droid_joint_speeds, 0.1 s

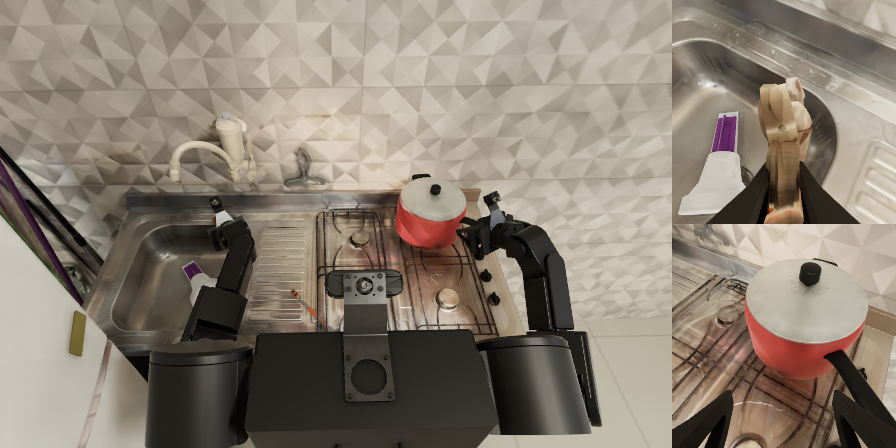R joints -17 33 -7 -97 -47 28 61, 495 -307 360, 75 41 -52, 49 -87 3, 68. L joints 34 -15 -17 67 18 41 -49, 605 355 230, 64 40 -66, 54 -84 1, 18. Camera -188 34 1092, 69 0 -72, -1 -100 0

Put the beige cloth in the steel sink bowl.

[-0.38, 0.30, 0.25, 0.68, -0.33, 0.61, 0.02, 0.30, 0.13, -0.07, 0.12, -0.55, 0.26, -0.42, 0.22, 1.00]
